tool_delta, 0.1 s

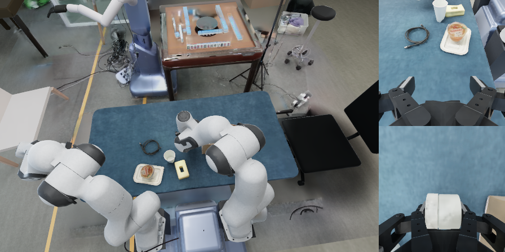R -51 1145 591, 0 99 16, 99 -2 15, 44. L -596 1037 387, 70 71 9, 13 0 -99, 85. Camera 1233, -2 86 50, 100 3 0

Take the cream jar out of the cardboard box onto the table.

R511496517500504501490 L500500500500500500501
